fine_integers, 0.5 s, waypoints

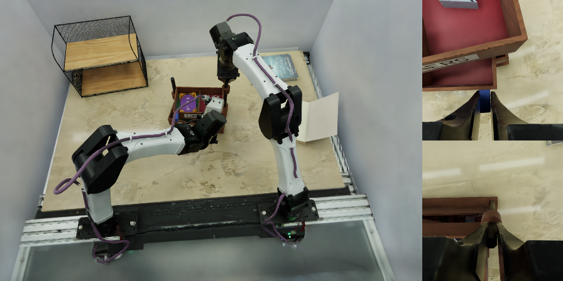R 483 -138 163, 49 -6 -87, -12 -99 0, 14. L 304 -63 84, 72 -25 -64, -33 -94 0, 12. Camera -166 -35 902, 47 -3 -88, -8 -100 -1
48314,-13818,16303,30044,-1808,7911,1397,30394,-6282,8447,26915,-4568,12539,1240

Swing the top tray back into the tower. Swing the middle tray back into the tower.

46760,-14096,15614,30051,-1841,6926,0,33438,-10201,8538,27980,-1281,13211,0
